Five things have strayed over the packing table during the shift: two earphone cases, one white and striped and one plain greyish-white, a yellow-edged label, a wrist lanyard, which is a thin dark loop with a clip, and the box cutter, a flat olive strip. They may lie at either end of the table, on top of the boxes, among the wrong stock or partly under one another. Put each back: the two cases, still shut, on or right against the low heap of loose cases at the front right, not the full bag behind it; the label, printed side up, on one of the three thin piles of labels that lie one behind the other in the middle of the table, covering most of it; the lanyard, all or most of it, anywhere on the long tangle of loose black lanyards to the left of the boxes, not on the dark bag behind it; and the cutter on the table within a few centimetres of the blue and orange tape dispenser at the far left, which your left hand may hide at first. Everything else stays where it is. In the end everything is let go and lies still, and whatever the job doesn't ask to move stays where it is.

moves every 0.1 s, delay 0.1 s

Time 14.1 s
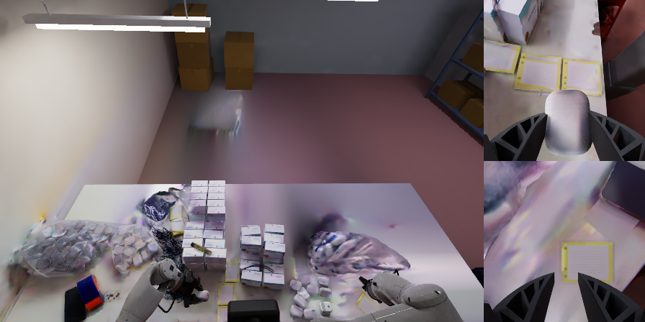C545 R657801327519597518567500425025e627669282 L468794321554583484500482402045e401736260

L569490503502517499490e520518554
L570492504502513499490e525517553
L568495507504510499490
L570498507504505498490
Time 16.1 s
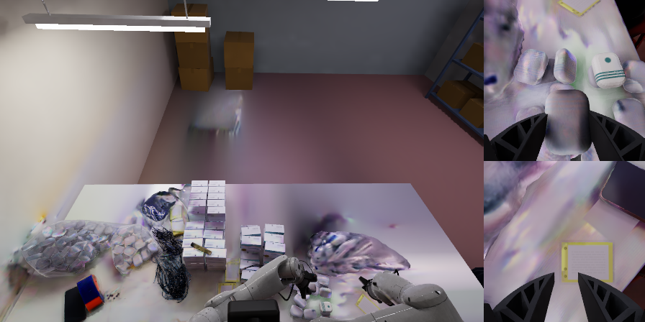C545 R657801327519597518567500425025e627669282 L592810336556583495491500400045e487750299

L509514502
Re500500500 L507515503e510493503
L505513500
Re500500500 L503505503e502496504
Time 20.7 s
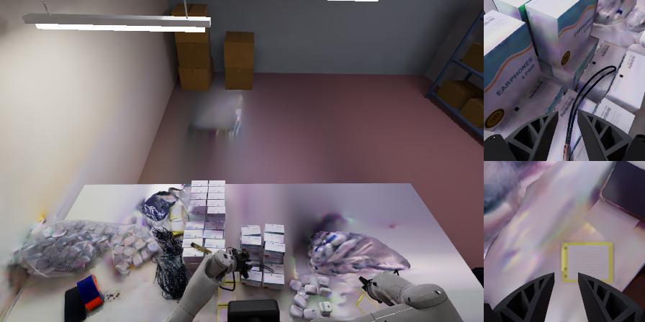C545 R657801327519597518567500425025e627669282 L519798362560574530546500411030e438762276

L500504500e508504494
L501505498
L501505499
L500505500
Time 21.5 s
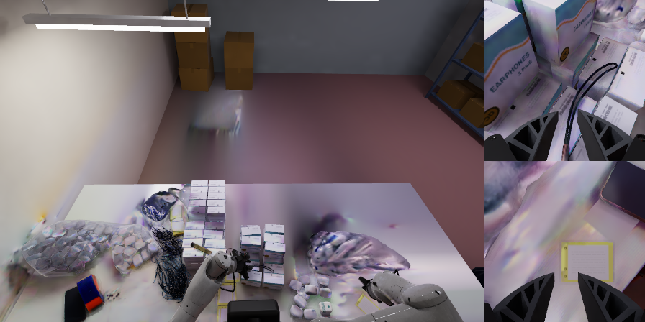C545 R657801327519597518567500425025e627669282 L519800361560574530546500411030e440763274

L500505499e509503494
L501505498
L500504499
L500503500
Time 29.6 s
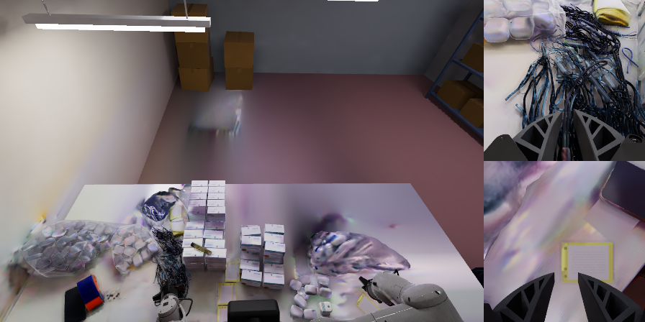C545 R657801327519597518567500425025e627669282 L413823348470565570591497542022e473760236

hold
hold
hold
hold
hold
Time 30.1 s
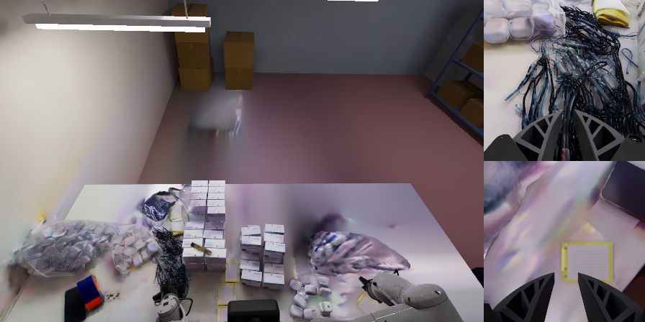C545 R657801327519597518567500425025e627669282 L413823348470565570591497542022e472760235

hold
L500489500500501499500
L501478500499503499500
L504465503496515499500
L509461505491527498500
L507455506490533501507
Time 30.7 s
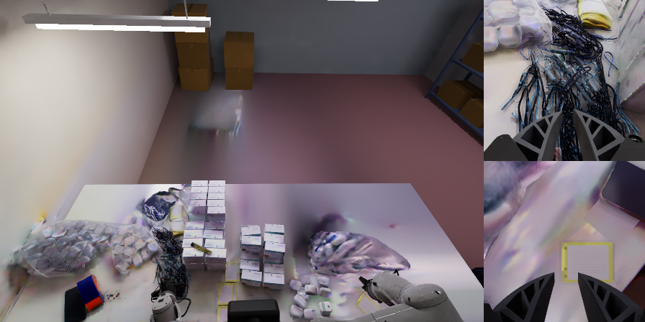C545 R657801327519597518567500425025e627669282 L417812349489571569597494522022e459758234

L506453507490534503507
L506454506489534505508
L505454507490535506505
L507455508490535507506
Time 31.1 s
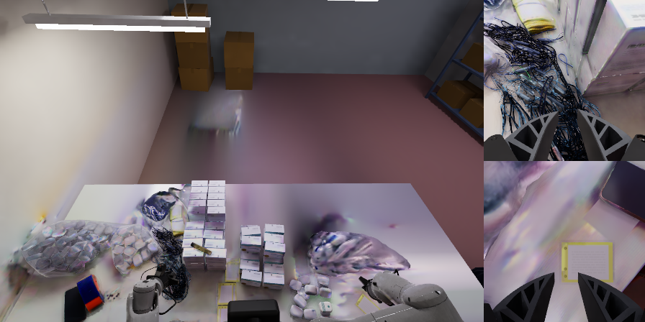C545 R657801327519597518567500425025e627669282 L422794350520581555596495474032e424749238

L506458507490534508500
L509462509491534509505
L511466511492534511500
L514471513494534512505
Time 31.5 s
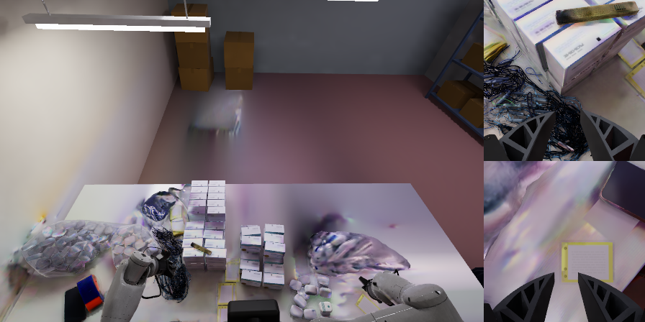C545 R657801327519597518567500425025e627669282 L428780352533590528572495431038e397728255

L515473515495534512500
L519477519497533512500
L526478523498536513500e513495566
L536482527500540514500e517485571
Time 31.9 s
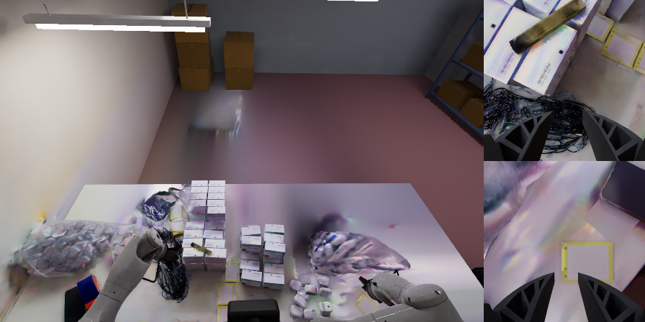C545 R657801327519597518567500425025e627669282 L433776355529595510543496410041e392716273

L540486529501543515500e520472574
L542491531503544517500e526468573
L543495532504545517500e532469570
L539496529505538514500e532476556
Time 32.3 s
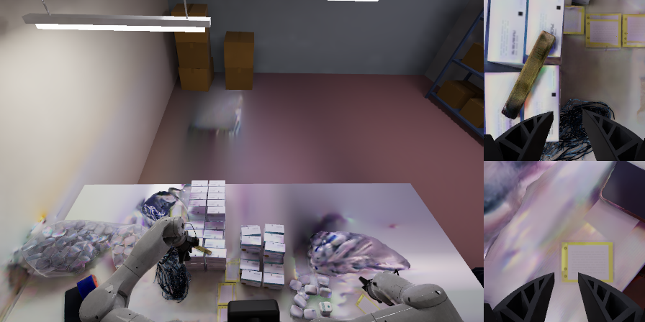C545 R657801327519597518567500425025e627669282 L447776362515599497495497400041e397711295

L532495524506527510500
L520498514504517506500
L516500508502512504500
L507500505501506502500e505491507
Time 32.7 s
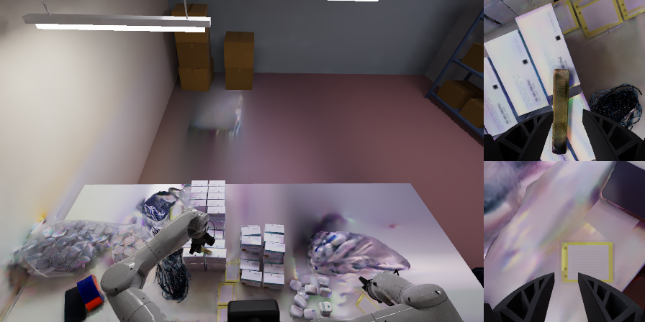C545 R657801327519597518567500425025e627669282 L457776371500600499458499409041e406706310

L503499502e501491503
L499497502
L500498502
hold
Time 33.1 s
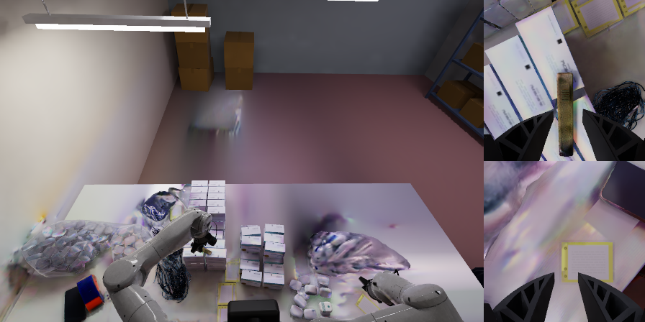C545 R657801327519597518567500425025e627669282 L458776371500600500457499410041e408705312

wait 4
L500509500
L499518500
L498521499
L499518498e501495502
L500511499500500500460e500492502
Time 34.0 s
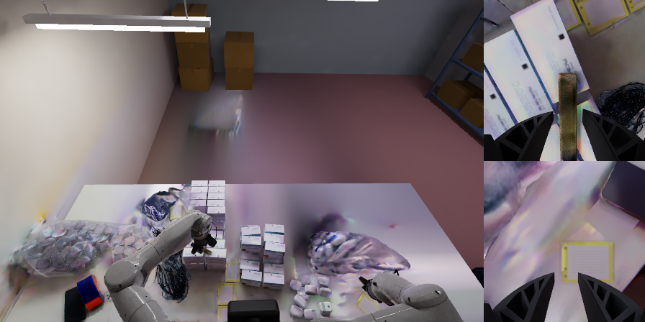C545 R657801327519597518567500425025e627669282 L458781371500600500457500410041e408706312

L498502501501500501460
L499499501500500500473
L499499500500500500482
L499499500500500500482
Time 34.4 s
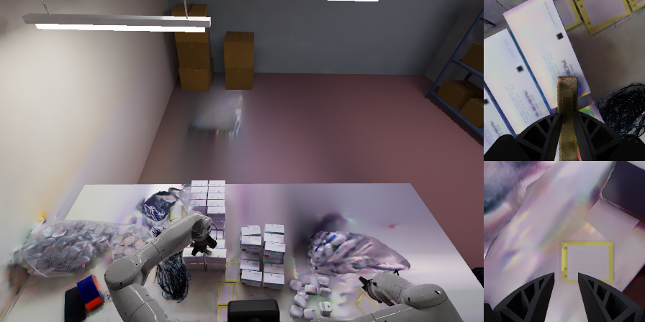C545 R657801327519597518567500425025e627669282 L458783371500600500456500410019e408704312

L499500500500499500482
L499487499
L499474499
L497464501
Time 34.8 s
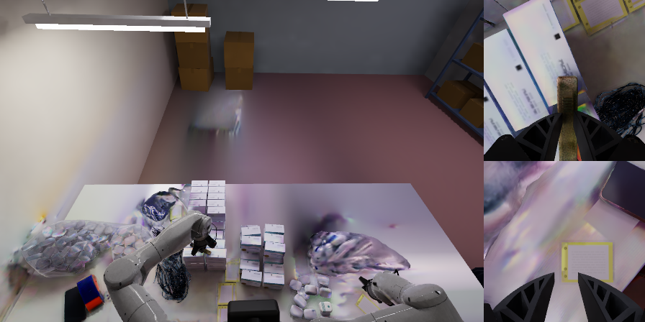C545 R657801327519597518567500425025e627669282 L458779371500600499457499410019e407702312

L493463500
L495477501e496482497
L498491502e499487499
L498498501
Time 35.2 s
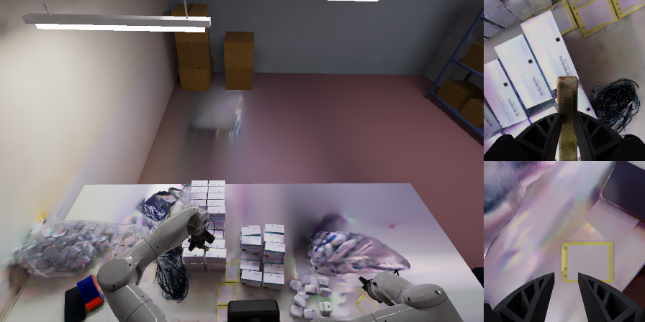C545 R657801327519597518567500425025e627669282 L456770371500600500457500410019e406697311

hold
hold
hold
L489503496499502500490
L478505493499503501490
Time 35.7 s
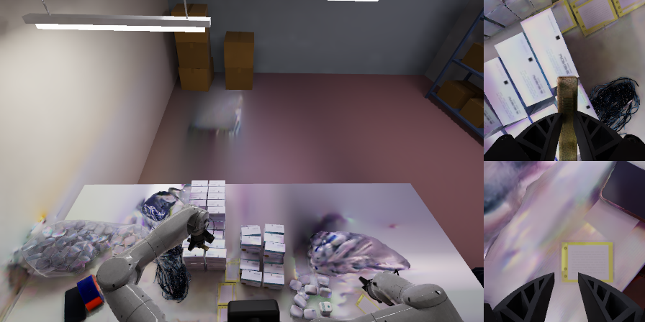C545 R657801327519597518567500425025e627669282 L455769370500600500455500410019e404696309

L459509487498504502490
L446513482497505502490e477495471
L436515480497504502490e476495466
L435512481497505502490
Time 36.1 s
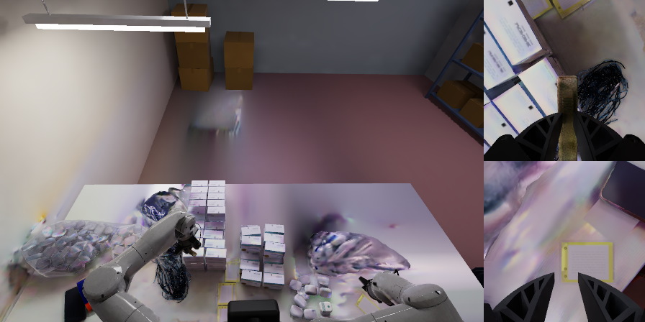C545 R657801327519597518567500425025e627669282 L436774363498600496448496415019e398696299

L435513481497505502490
L434514480497505503490
L434515479497505503490
L435515479497505502490
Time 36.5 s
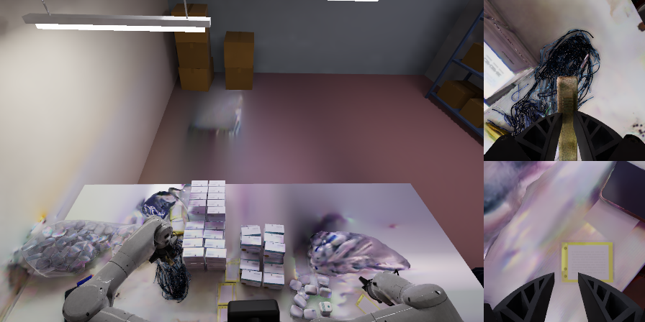C545 R657801327519597518567500425025e627669282 L410779355494600493439491421019e392695287

L434515478497504503490
L434515478496504503490
L435516478496505503490
L435516478497505503490
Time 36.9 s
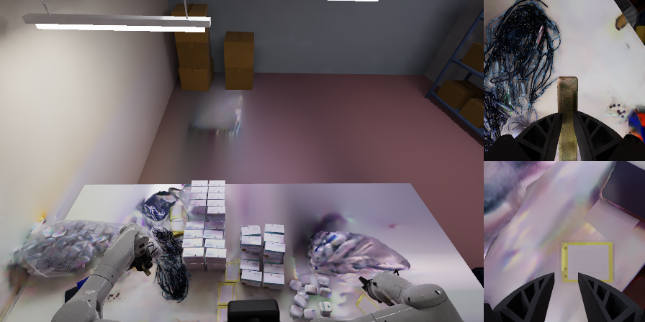C545 R657801327519597518567500425025e627669282 L385785346490599489433485428019e389696278

L437521478497505503490
L438526479497505504490
L443536479496506504490
L448542479496506504490
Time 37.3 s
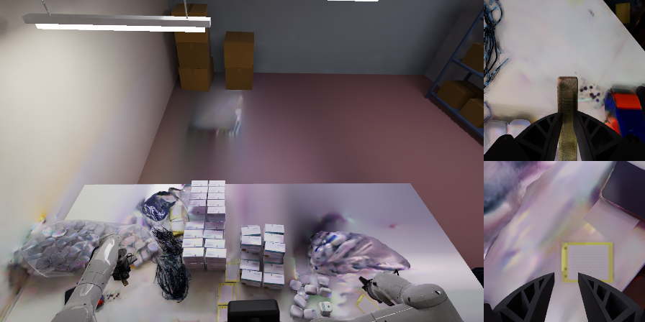C545 R657801327519597518567500425025e627669282 L360795338485598488427481435019e389698277

L457549482495507504490
L463552484495507504490
L475548487496506503490e510527520
L482542489497504503490e511528517
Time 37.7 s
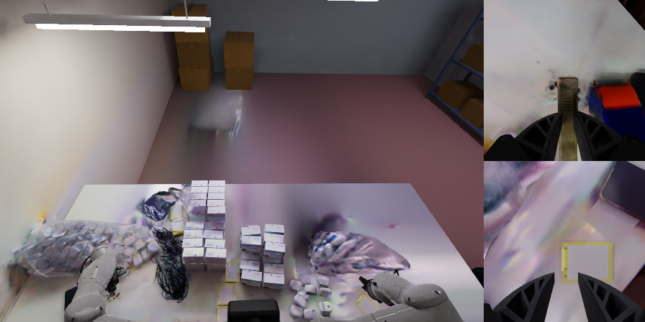C545 R657801327519597518567500425025e627669282 L347811334480597486422475442019e391703283

L491534491498502501490
L494525494498502501490
L497518497
L499516498
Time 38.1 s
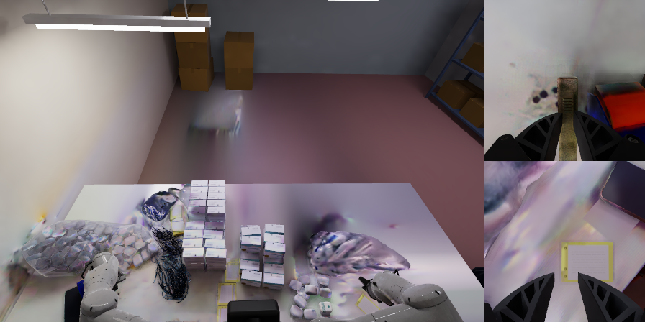C545 R657801327519597518567500425025e627669282 L343824331478596485421473445019e394712289

L500509499499500501516
L500504499499500501516
L500501500500500500513
hold
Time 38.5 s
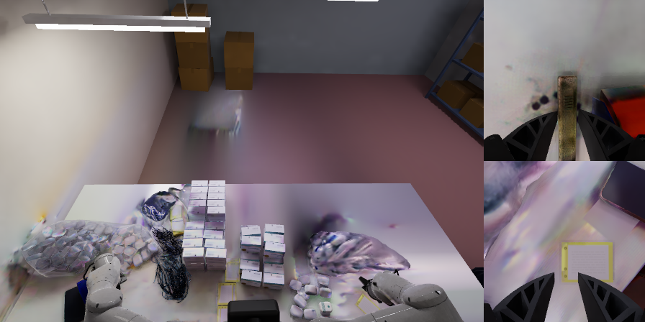C545 R657801327519597518567500425025e627670282 L343826331478596485421473446034e396714290

hold
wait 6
R501512501 L500487500
R502525503 L500474500
R502538503 L502452504
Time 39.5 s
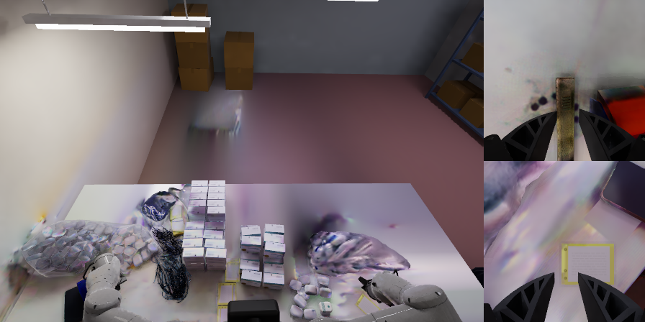C545 R658806328520597517567500426025e629675281 L343822330477596484421472446034e394710287

R503544505 L506436506
R501536503 L508437510502500500540
R500525503500502501500 L508444511503500500540
R501511503 L507461509502500499540
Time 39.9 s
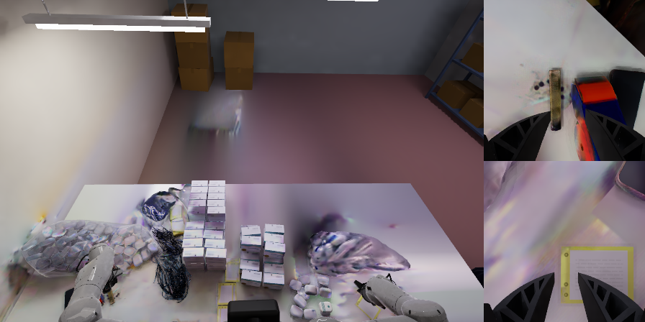C545 R659820329520597517567499426025e633690277 L346800331477596483421471446066e390699279

R500503502 L504468509502500499524
L502479509502501500512
L502489509
L501498502
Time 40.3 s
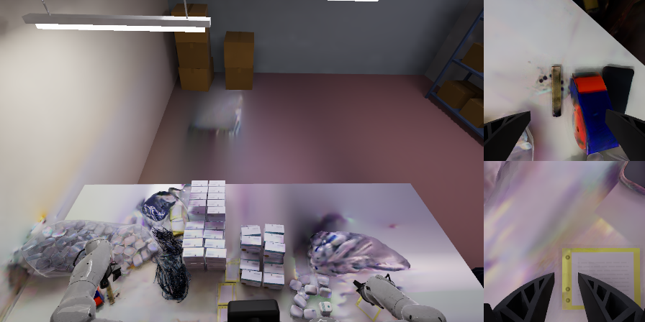C545 R658820329519597517566500425025e633693275 L346792333477596485421472446089e389693278

hold
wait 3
R500503500
R500505500
R499506499
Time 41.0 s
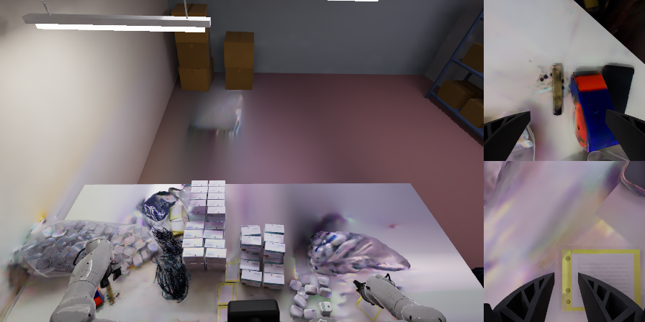C545 R659821329519597517566500425025e633694275 L347792333477596485420472446089e389692278

R499505499
R499506499
R500506499
R500506500
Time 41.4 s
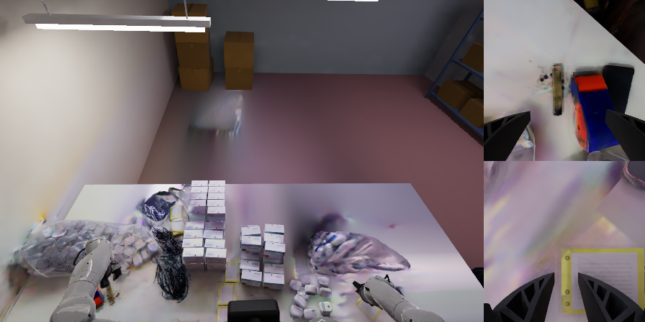C545 R658823329519597517566500425025e633697273 L347792333477596485420472446089e389692278

R500505501
R499505501
R499505501
R499505500
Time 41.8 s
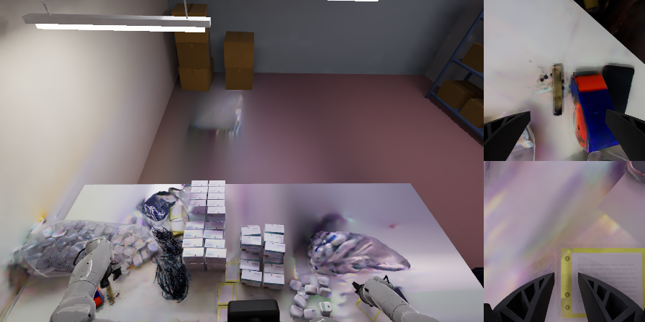C545 R658825329519597517566500425025e633701271 L347792333477596485420472446089e389692278

R499505500
R500505500
R500505501
R500505501
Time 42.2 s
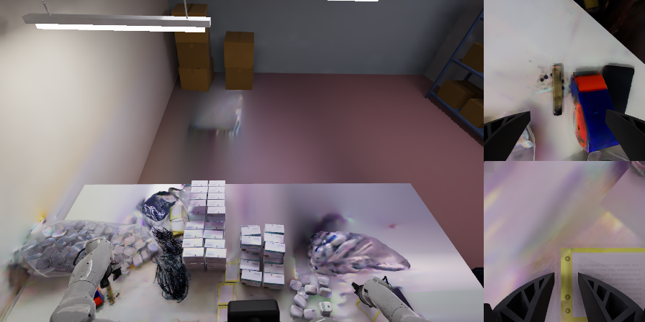C545 R658827329519597517566500425025e633704269 L347792333477596485420472446089e389692278

R500504501
R500504500
R500500500
R500500500
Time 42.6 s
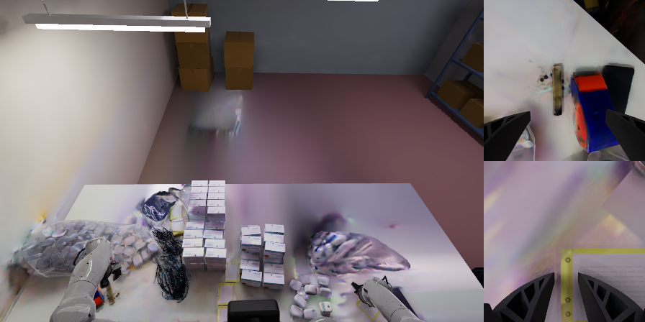C545 R659828330520597517566500425025e633706269 L347792333477596485420472446089e389692278

hold
hold
R500501500500500500495
R500501500500500500495
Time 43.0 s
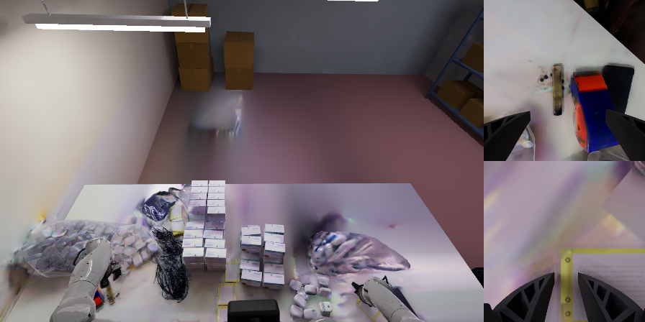C545 R659828329519597517566500425023e633706269 L347792333477596485420472446089e389692278

R499500500500500500495
R499500500500500500495
R499500500500500500495
R500500500500500500495
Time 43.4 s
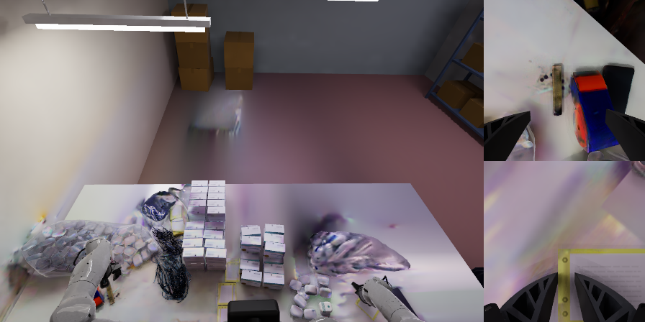C545 R659828330520597517566500425017e633706268 L347792333477596485420472446089e389692278

R499500500500500500495
R500501500500500500495
R500501499500500500495
R500500499500500500495
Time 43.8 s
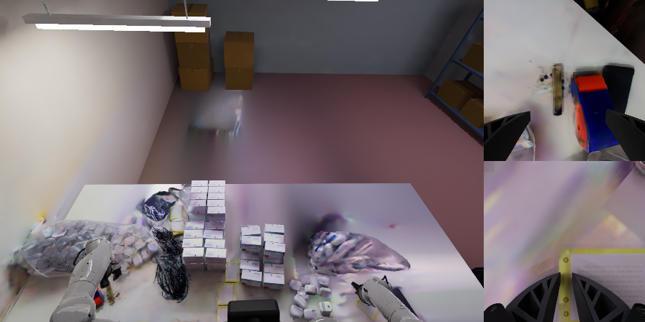C545 R659828330519597517566500425012e633706268 L347792333477596485420472446089e389692278

R500500499500500500495
R501501498500500500495
R501500499500500500495
R500500499500500500495
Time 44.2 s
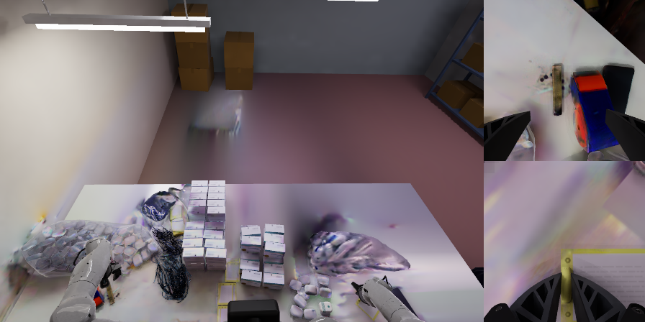C545 R659828330519597517566500425009e633706269 L347792333477596485420472446089e389692278

R500500499500500499509
R501495499
R501490498
R503479498
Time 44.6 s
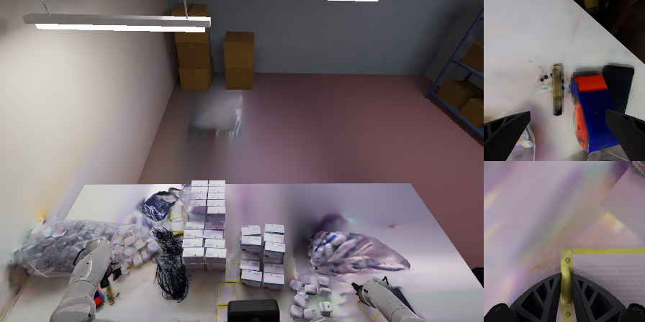C545 R659826329520597517566500425009e633700271 L347792333477596485420472446089e389692278

R505471498
R509463495
R509459491
R512457489
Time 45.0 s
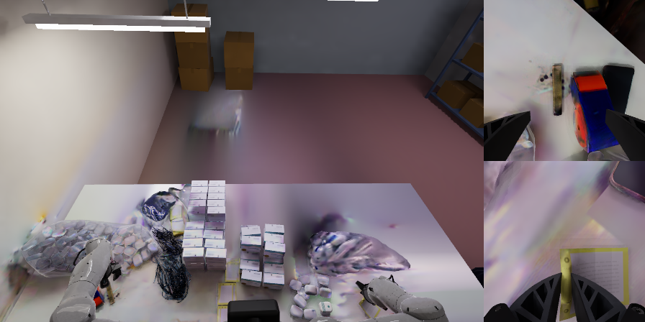C545 R660813326519597518566501425009e631683280 L347792333477596485420472446089e389692278

R513457489
R511463489
R510469490
R505483495
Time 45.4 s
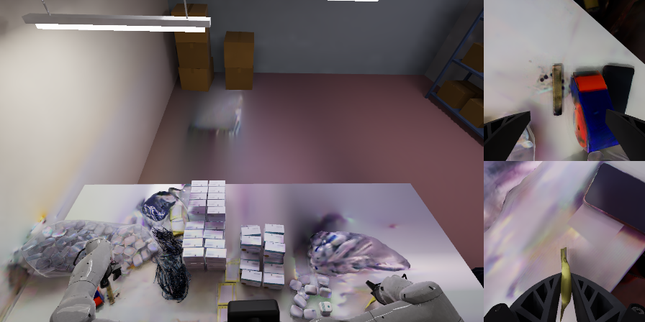C545 R665799322520597517566500425009e626669284 L347792333477596485420472446089e389692278

R502494500
R499499502
R500499502
R500499502
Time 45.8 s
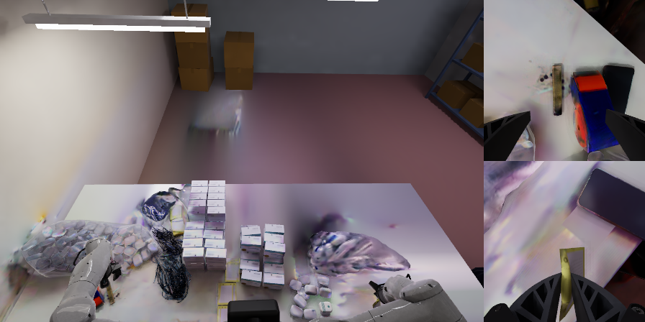C545 R666798321520597517566499425009e625666284 L347792333477596485420472446089e389692278

R500499502
R500499502
R500499502
hold
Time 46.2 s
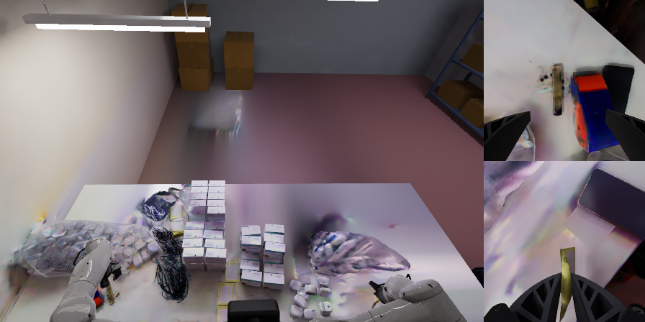C545 R666798321520596517566500425009e625666284 L347792333477596485420472446089e389692278

hold
hold
hold
hold
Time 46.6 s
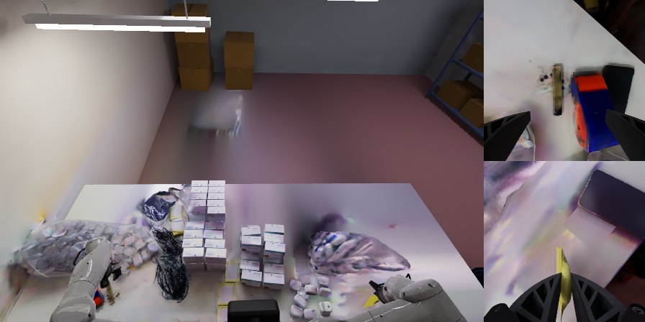C545 R666797322520596517566500425009e625666284 L347792333477596485420472446089e389692278

hold
hold
hold
hold
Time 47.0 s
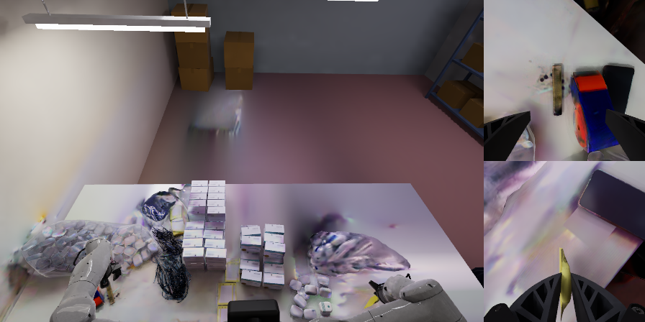C545 R666797322520596517566500425009e624666284 L347792333477596485420472446089e389692278

R497489501500496500500
R494478501500492500500
R478468503499484500500
R461465505499478500500
